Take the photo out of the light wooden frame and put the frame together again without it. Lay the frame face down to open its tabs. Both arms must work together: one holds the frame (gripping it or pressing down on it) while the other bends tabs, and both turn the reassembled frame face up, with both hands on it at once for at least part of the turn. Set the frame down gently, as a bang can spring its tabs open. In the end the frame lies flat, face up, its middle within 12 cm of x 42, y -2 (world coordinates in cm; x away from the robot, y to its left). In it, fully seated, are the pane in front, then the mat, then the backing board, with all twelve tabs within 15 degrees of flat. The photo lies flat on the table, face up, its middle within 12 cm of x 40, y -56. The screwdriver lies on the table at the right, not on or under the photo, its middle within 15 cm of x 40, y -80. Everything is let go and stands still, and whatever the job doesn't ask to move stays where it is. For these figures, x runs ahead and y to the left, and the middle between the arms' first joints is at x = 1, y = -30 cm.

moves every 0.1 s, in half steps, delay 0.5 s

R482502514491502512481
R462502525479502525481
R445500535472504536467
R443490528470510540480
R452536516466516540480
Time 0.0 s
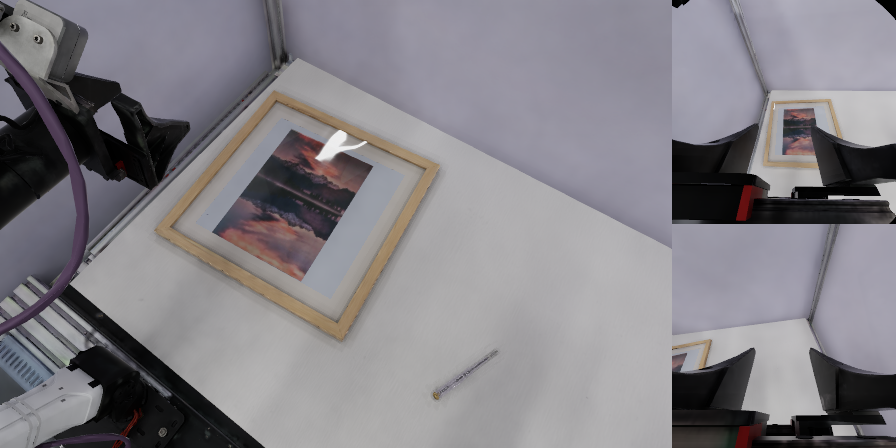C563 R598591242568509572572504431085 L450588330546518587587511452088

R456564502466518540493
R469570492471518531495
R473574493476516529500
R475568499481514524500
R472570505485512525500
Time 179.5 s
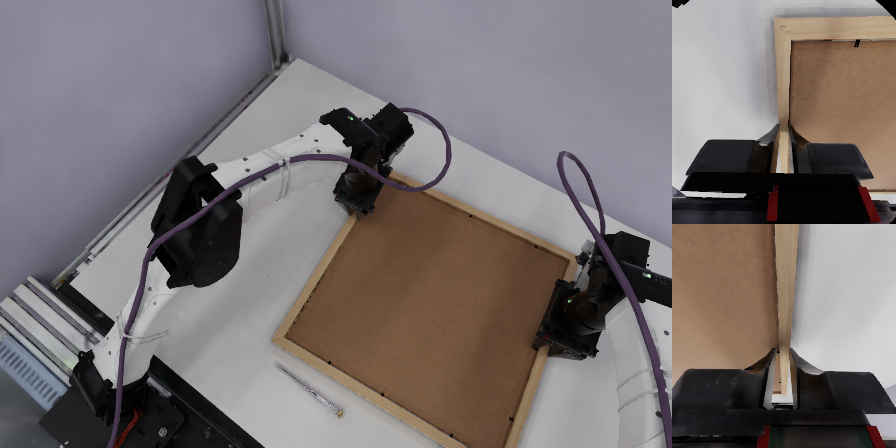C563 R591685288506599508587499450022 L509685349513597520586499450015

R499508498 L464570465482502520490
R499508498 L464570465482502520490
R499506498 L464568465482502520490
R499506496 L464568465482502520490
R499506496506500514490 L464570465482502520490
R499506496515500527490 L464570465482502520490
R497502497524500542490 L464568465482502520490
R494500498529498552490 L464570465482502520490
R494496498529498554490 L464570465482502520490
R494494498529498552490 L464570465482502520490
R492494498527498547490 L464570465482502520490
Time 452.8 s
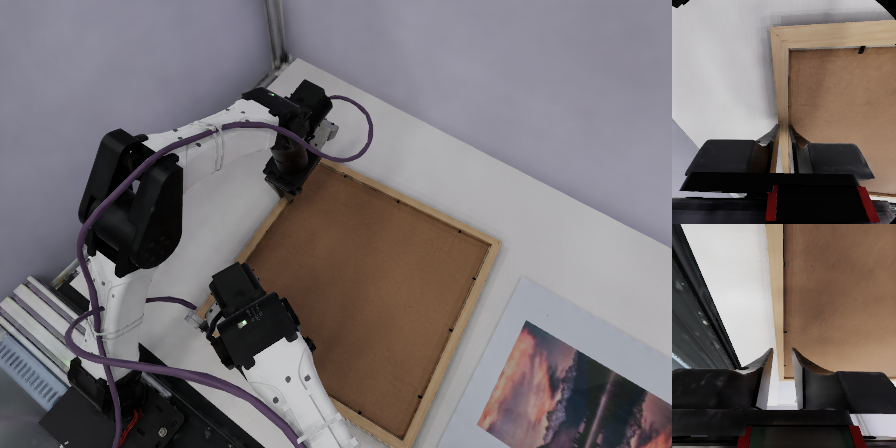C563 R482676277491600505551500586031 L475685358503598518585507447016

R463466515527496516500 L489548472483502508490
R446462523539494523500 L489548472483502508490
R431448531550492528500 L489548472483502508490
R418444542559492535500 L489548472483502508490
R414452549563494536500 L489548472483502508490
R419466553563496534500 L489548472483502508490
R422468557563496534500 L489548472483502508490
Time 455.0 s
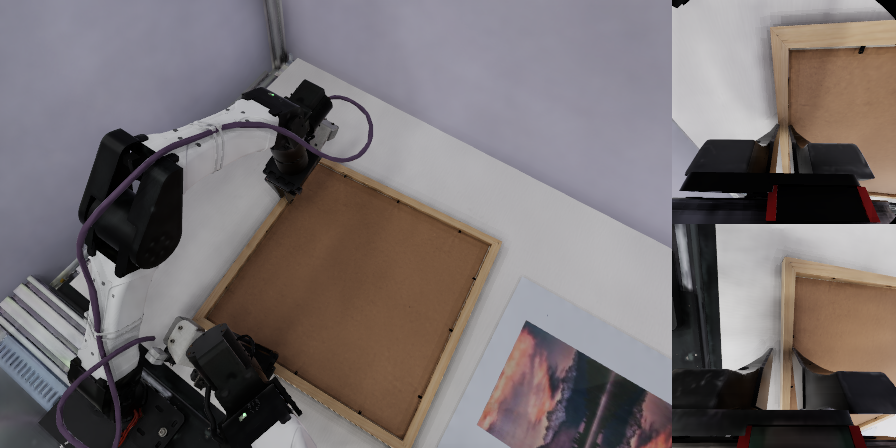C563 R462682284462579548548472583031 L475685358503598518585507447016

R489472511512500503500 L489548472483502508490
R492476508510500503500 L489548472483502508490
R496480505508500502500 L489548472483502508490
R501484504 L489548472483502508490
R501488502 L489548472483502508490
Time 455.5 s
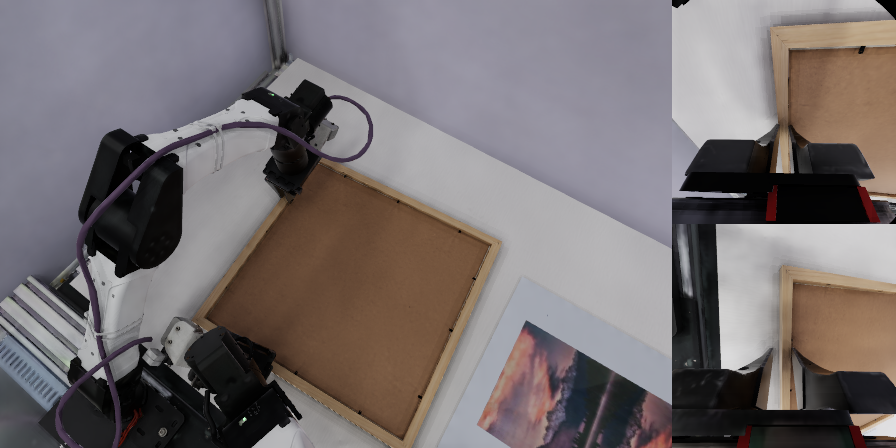C563 R460680285459576552548470582031 L475685358503598518585507447016

R501494502 L489548472483502508490
L489548472483502508490
R502504499 L489548472483502508490
R502504499 L489548472483502508490
R502504499 L489548472483502508490
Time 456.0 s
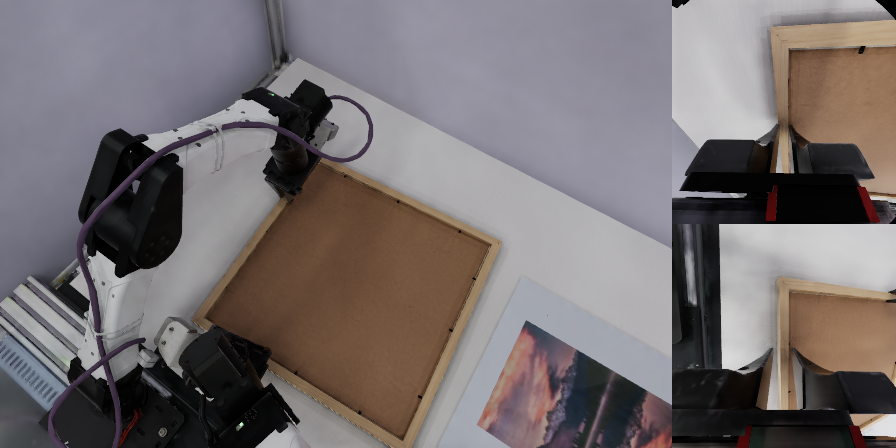C563 R459678286458573555549467581031 L475685358503598518585507447016

R502504499 L489548472483502508490
R502504499 L489548472483502508490
R502504499 L489548472483502508490
R502504499 L489546472483502508490
R502504499 L489548472483502508490
R502504499 L489548472483502508490
R502504499 L489548472483502508490
R502504499 L489548472483502508490
R501504498 L489548472483502508490
R501504498 L489548472483502508490
R496508499500500500485 L489548472483502508490
R493512502500500500485 L489548472483502508490
R493518502500500500489 L489548472483502508490
R493524502 L489548472483502508490
R493526502 L489548472483502508490
R493532502499500498500 L489548472483502508490
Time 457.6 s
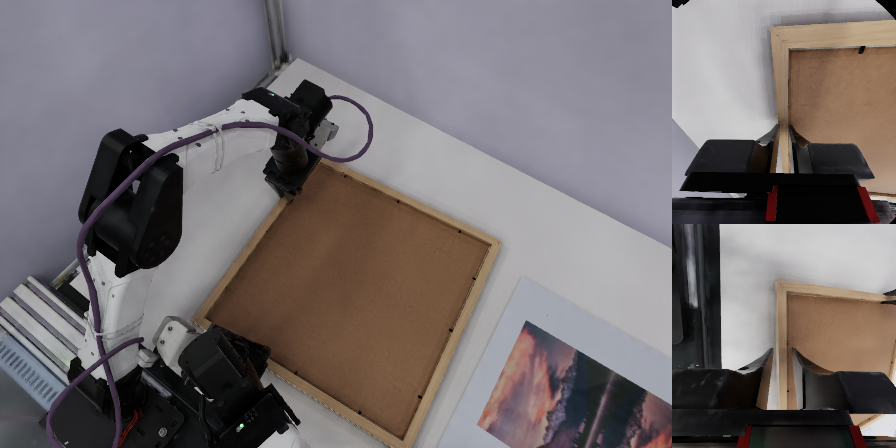C563 R459677286458572555549467581028 L475685358503598518585507447016

R493536502 L489548472483502508490
R493536504 L489548472483502508490
R493540504 L489548472483502508490
R493542502497500497500 L489548472483502508490
R493538502 L489548472483502508490
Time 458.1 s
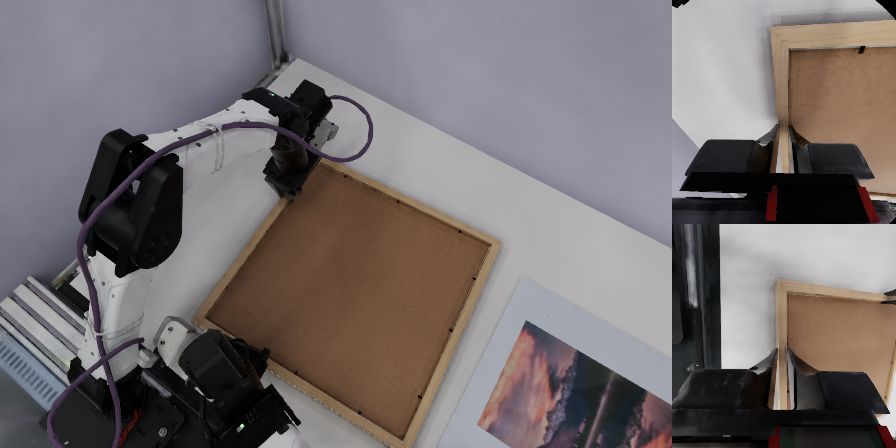C563 R459677286458572555549467581016 L475685358503598518585507447016

R493534502 L489548472483502508490
R493530504 L489548472483502508490
R493528504 L489548472483502508490
R493528504 L489548472483502508490
R493528504 L489548472483502508490
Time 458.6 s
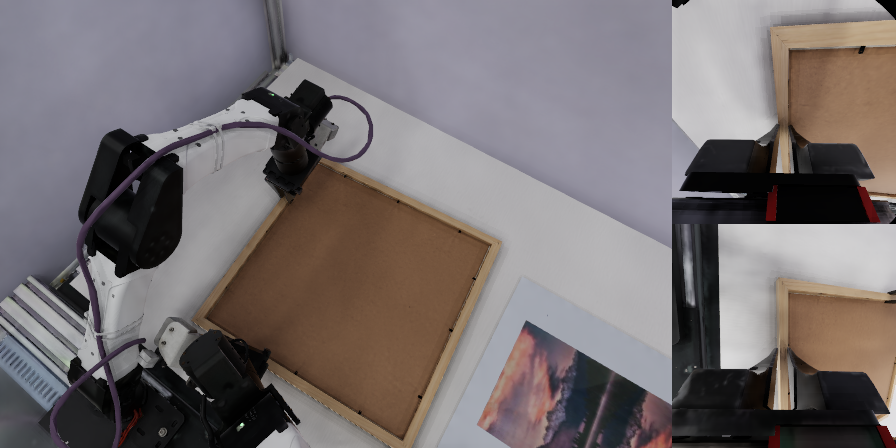C563 R459679286459573554548467581016 L475685358503598518585507447016

R493522502 L489548472483502508490
R495518503 L489548472483502508490
R499516498 L489548472483502508490
R499516496 L489548472483502508490
R500516494 L489548472483502508490
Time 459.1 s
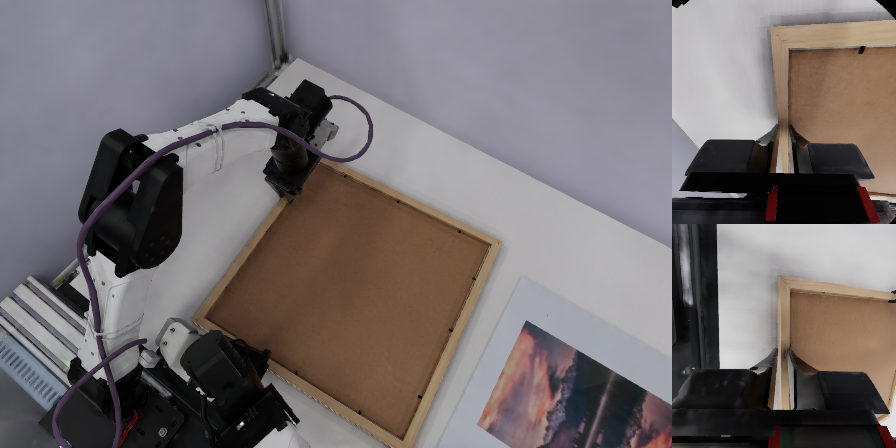C563 R459681287459573555548467581016 L475685359503598518585507447016

R502516494 L489548472483502508490
R502516494 L489548472483502508490
R502516494 L489548472483502508490
R514536485488500492500 L489548472483502508490
R527554476481502485500 L489548472483502508490
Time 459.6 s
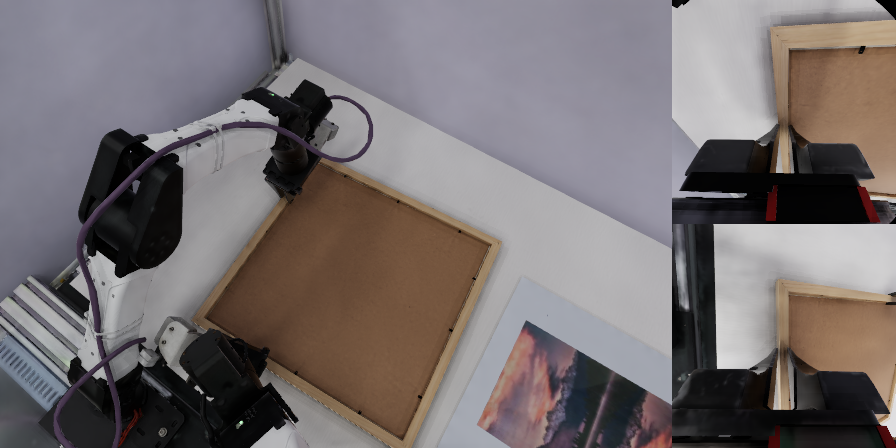C563 R458681287459572556549466580016 L475685359503598518585507447016

R539572465475502479500 L489548472483502508490
R551590456468502473500 L489548472483502508490
R566582479474508472500 L489548472483502508490
R579576499483514471500 L489548472483502508490
R588570512487516472500 L489548472483502508490
R597564524491520471500 L489548472483502508490
R605560533496524468500 L489548472483502508490
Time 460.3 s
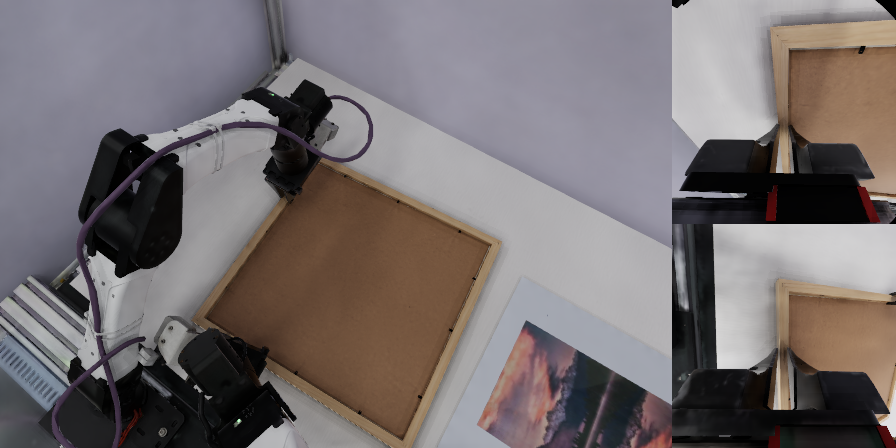C563 R458681287460573555548466581016 L475685359503598518585507447016

R612556539501526467500 L489548472483502508490
R610558536503526468500 L490548470483502508490
R608558536501526467500 L490548470483502508490
R589568514488518474500 L490548470483502508490
R569578492476510481500 L490548470483502508490
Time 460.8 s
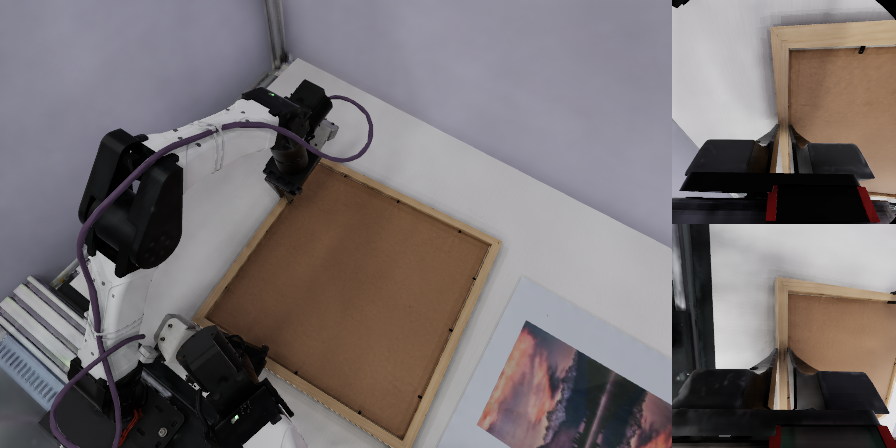C563 R458681288461574554548466581016 L475685359503598518585507447016

R567580489476510481500 L490548470483502508490
R564580486469510485500 L490548470483502508490
R561582481463508490500 L490548470483502508490
R558582478458508495500 L490548470483502508490
R553584473455508498500 L490548470481502507490
R545586463446508502500 L490548470483502508490
R537588450439506504500 L490548470483502508490
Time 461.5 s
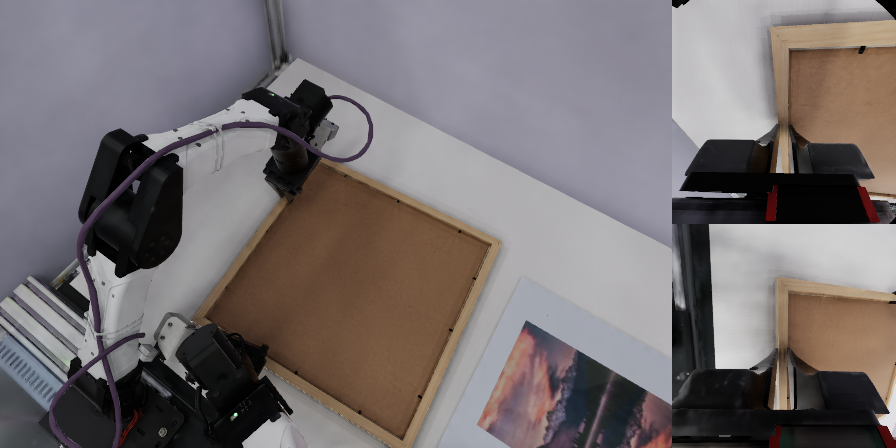C563 R459681288461576552548468582016 L475685359503598518585507447016

R531590446436506505500 L490548470483502508490
R528592443437504503500 L490548470483502508490
R515588452446502502500 L490548470483502508490
R500500500500500500500 L490548470481502507490
R500500500500500500500 L490548470481502507490
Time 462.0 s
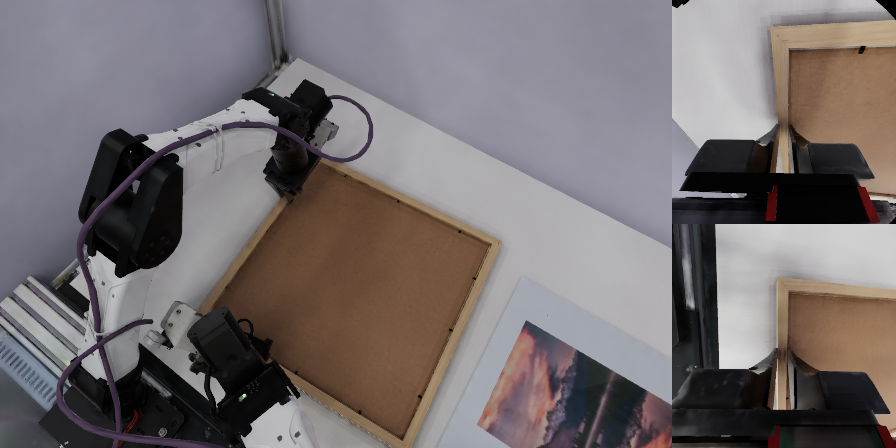C563 R459681289455578543549482585017 L475685359503598518585507447016

R504500493 L488548470481502507490
R508500494 L490548470481502507490
R508500494 L490548470483502508490
R508498494502500499514 L489548472483502508490
R508496494502500499514 L488548474483500508490
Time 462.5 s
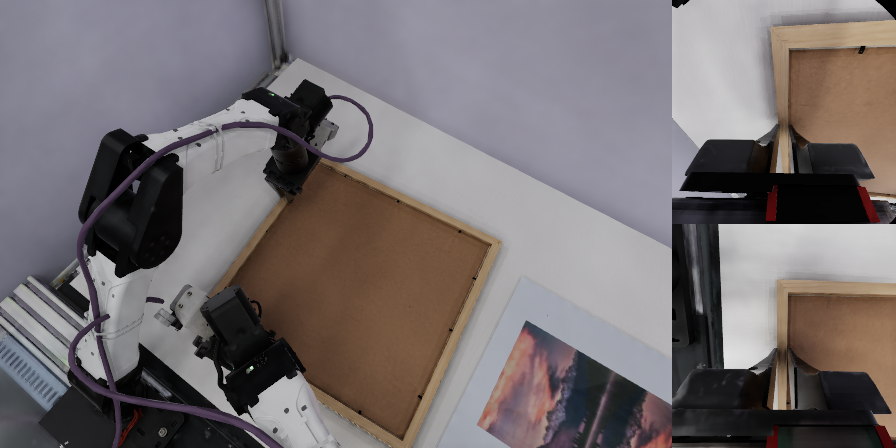C563 R458682290451580535550493586017 L475685359503598519585508448016

R515484492497502503511 L488548474483500508490
R521474491492504506500 L488548474483500508490
R525468490489504509500 L488548474483500508490
R524462488489504509500 L488548474483500508490
R526458487490504508500 L488548474483500508490
R526452487493504504500 L491548473483500508490
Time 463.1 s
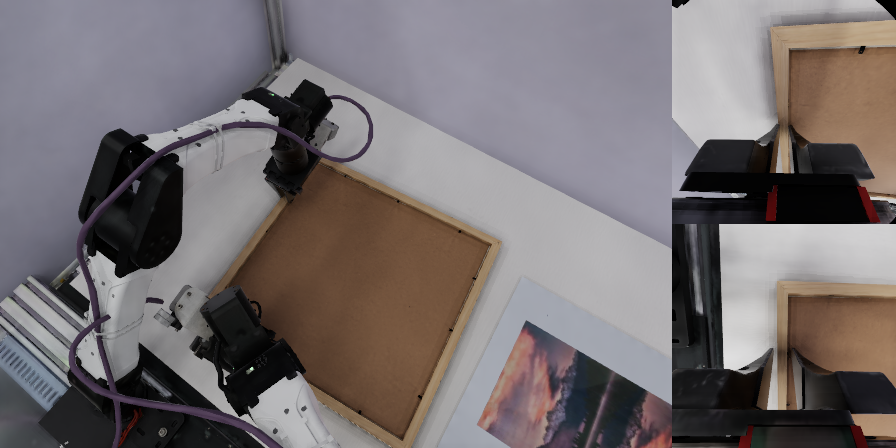C563 R458683290450579535550493586031 L475685359503598519585508448016

R526448487495504505500 L491548473483500508490
R524442488495502505500 L491548473483500508490
R522440489496502505500 L488548474483500508490
R515438490498502506500 L488548474483500508490
R510440492500502506500 L488548474483500508490
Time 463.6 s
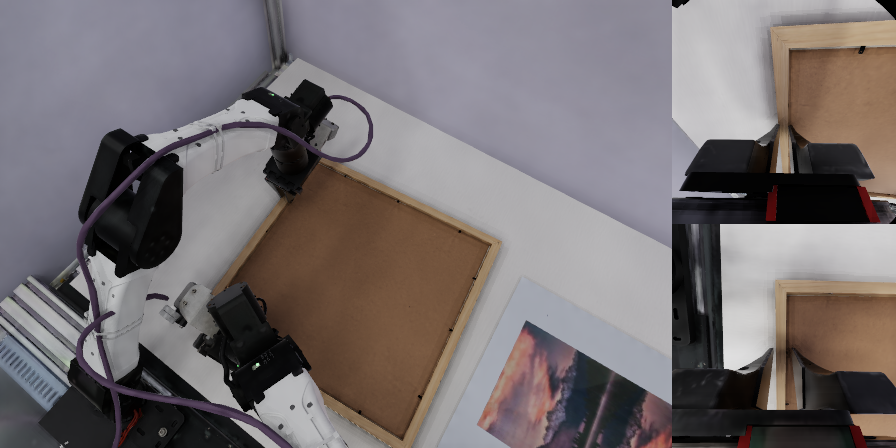C563 R459682290449579533551497586031 L475685359503598519585508448016

R506438493502500507500 L488548474483500508490
R505440495502500509500 L490548475483500508490
R505438495504500509500 L491548473483500508490
R502442499504500509500 L491548473483500508490
R499452502504500507500 L488548474483500508490
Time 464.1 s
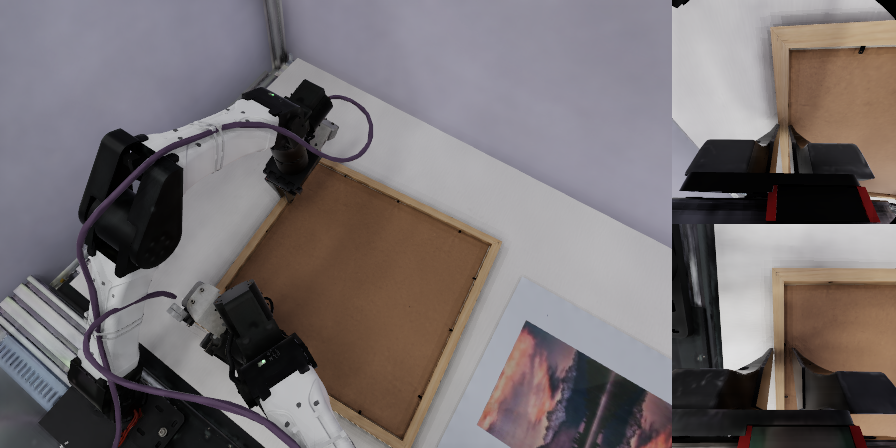C563 R462683289450581531551498586031 L475685359503598519585508448016

R498478499 L488548474483500508490
L488548474483500508490
R499510498 L491548473483500508490
R498510501 L491548473483500508490
R498508501 L491548473483500508490
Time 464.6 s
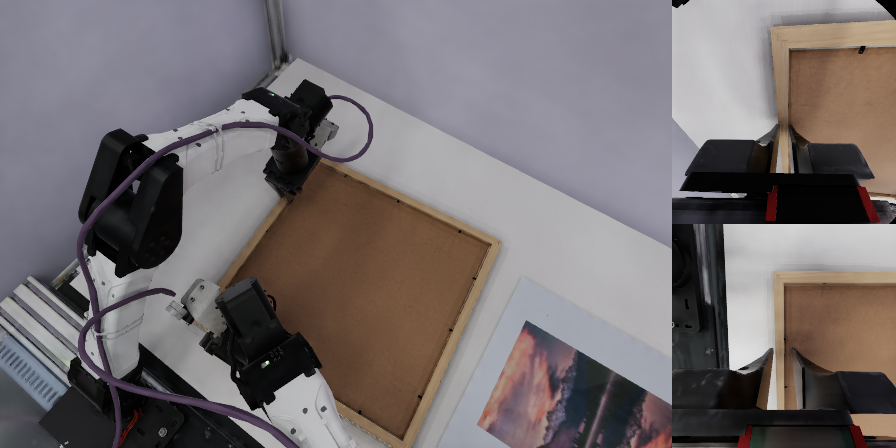C563 R462675289448579533551498586031 L475685359503598519585508448016

R498508501 L488548474483500508490
R499508502 L488548474483500508490
R499508502 L488548474483500508490
R499508502 L489548472483500508490
R499508502 L490548475483500508490
R499508502 L488548474483500508490
R499508502 L488548474483500508490
R499508502 L488548474483500508490
R498506501 L491548473483500508490
R499502502 L491548473483500508490
R497498503 L491548473483500508490
R497496503 L488548474483500508490
R497496503 L488548474483500508490
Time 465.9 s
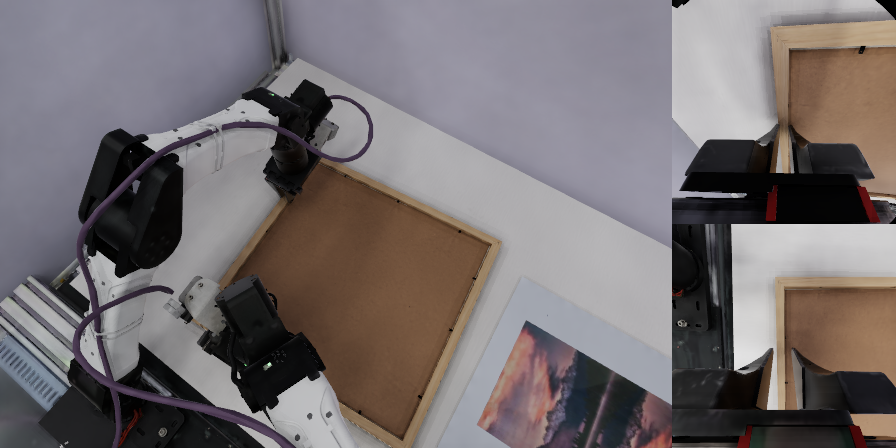C563 R462674288448579532551499586031 L475685359503598519585508448016

L488548474483500508490
L491548473483500508490
L491548473483500508490
L488548474483500508490
R496488499512502495500 L488548474483500508490
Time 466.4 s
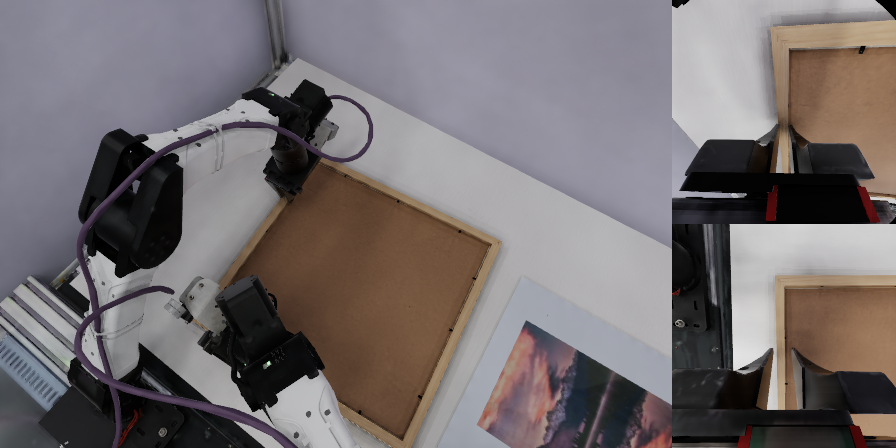C563 R462675288448579532551499586031 L475685359503598519585508448016

R493476496524502488500 L488548474483500508490
R491482495536502483500 L491548473483500508490
R489488489543500481500 L491548473483500508490
R492488490540500484500 L491548473483500508490
R498478506538500490500 L488548474483500508490
R502472517535502493500 L488548474483500508490
R504472516533502494500 L488548474483500508490
R502474509531500494500 L489548472483500508490
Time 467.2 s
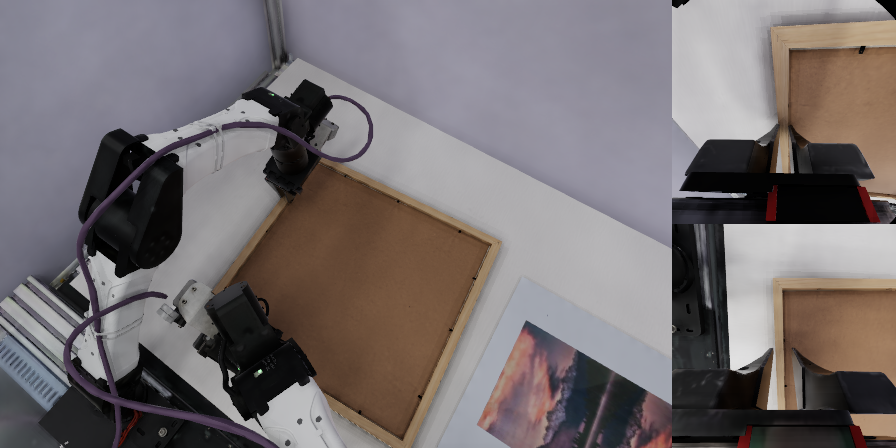C563 R460678286454580539551487585031 L475685359503598519585508448016

R498476501528498495500 L488548474483500508490
R499470502524498496500 L488548474483500508490
R501464504519500499500 L488548474483500508490
R503462505516500500500 L491548473483500508490
R503464503515500500500 L491548473483500508490
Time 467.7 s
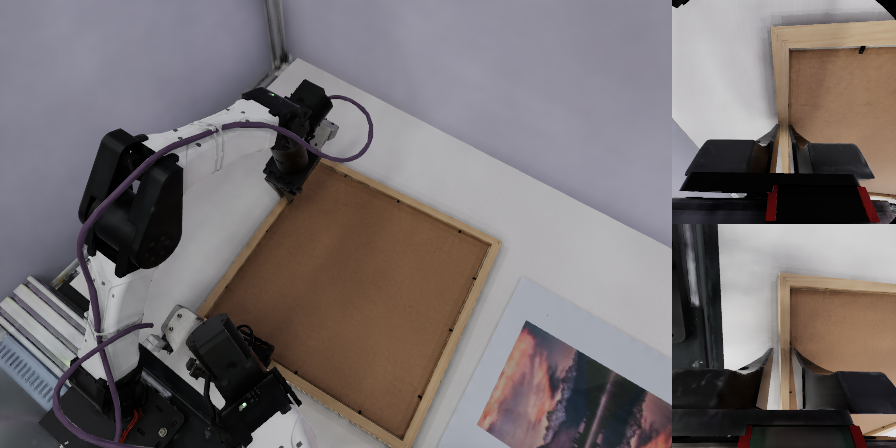C563 R459681286458577549550474583031 L475685359503598519585508448016

R504464499513498499500 L491548473483500508490
R505466497511498499500 L488548474483500508490
R503468497510498501500 L488548474483500508490
R500476500508500502500 L488548474483500508490
R500492500 L491548473483500508490
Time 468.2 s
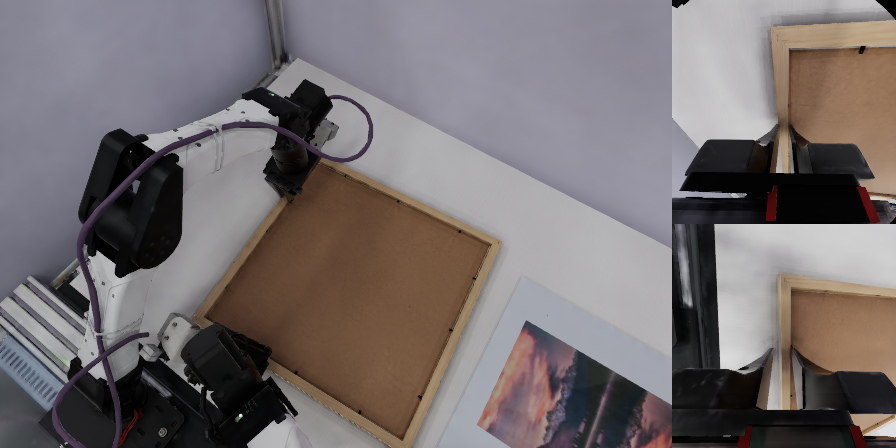C563 R459681287459575552550470582031 L475685359503598519585508448016

R502506501 L491548473483500508490
R502512499 L491548473483500508490
R502512499 L488548474483500508490
R501510498 L488548474483500508490
R501510498 L488548474483500508490
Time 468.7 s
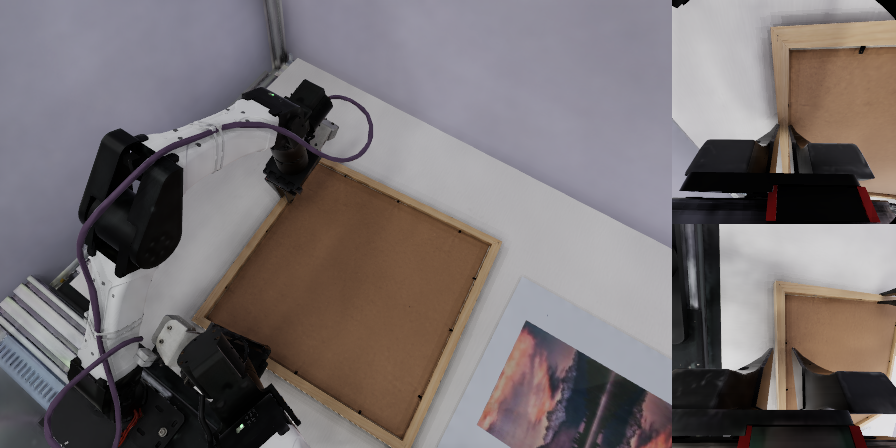C563 R459675287458571556549466580031 L475685359503598519585508448016

R501510498 L491548473483500508490
R501508498 L491548473483500508490
R501508498 L488548474483500508490
R500508500 L488548474483500508490
R500508500 L488548474483500508490
R500508500 L491548473483500508490
R500508500 L488548474483500508490
R500508500 L488548474483500508490
R500506500 L488548474483500508490
R500506500 L491548473483500508490
R500506500 L491548473483500508490
R500504500 L491548473483500508490
L488548474483500508490
L488548474483500508490
L488548474483500508490
L491548473483500508490
R496504501500498500485 L491548473483500508490
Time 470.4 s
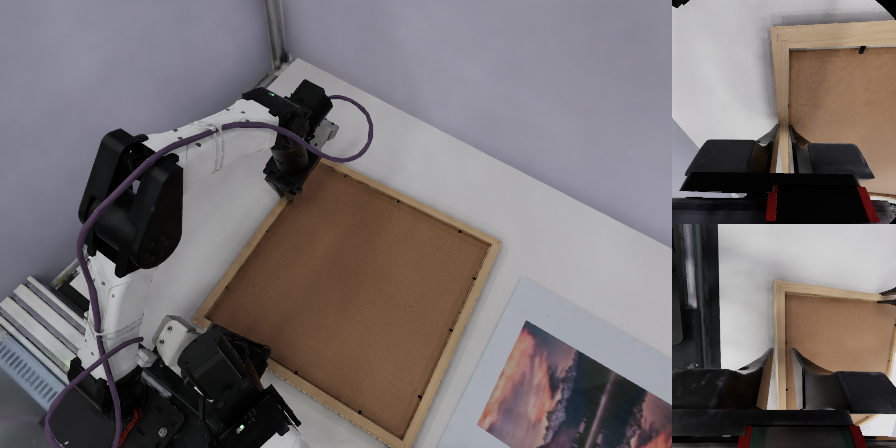C563 R459677286459572556549466580031 L475685359503598519585508448016

R489510501500496500485 L488548474483500508490
R491518502500496500489 L488548474483500508490
R491520504 L488548474483500508490
R491510504 L491548473483500508490
R491508504501498502500 L491548473483500508490
R491510502 L489548472483500508490
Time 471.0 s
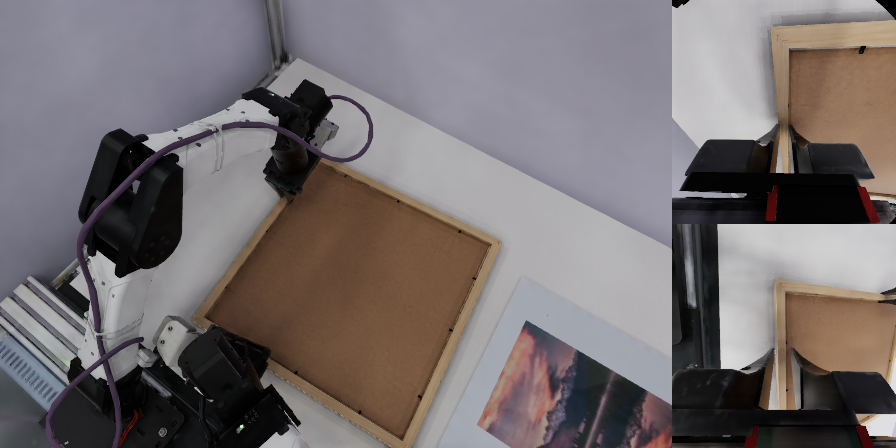C563 R459678286459573555549466580016 L475685359503598519585508448016

R494510500 L488548474483500508490
R494512500498498499500 L488548474483500508490
R496516499 L488548474483500508490
R497516497 L491548473483500508490
R497514497 L491548473483500508490
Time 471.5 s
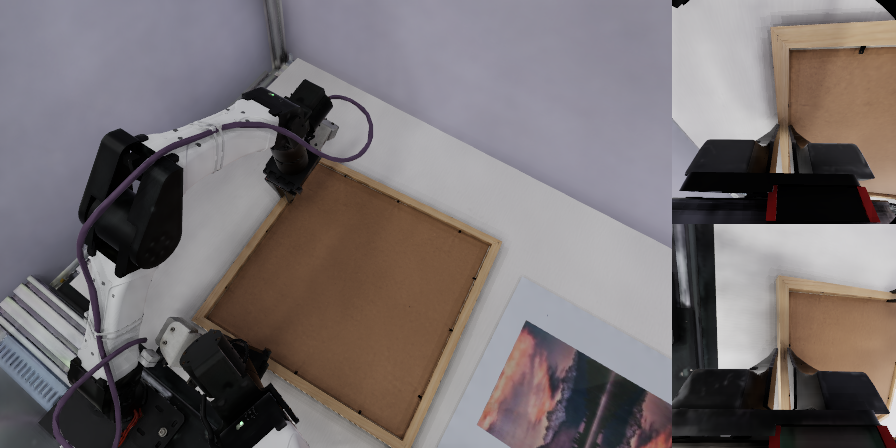C563 R459681287459573555549466581016 L475685359503598519585508448016

R497514495 L491548473483500508490
R497514495 L488548474483500508490
R497514495 L488548474483500508490
R499514496 L488548474483500508490
R499514496 L488548474483500508490
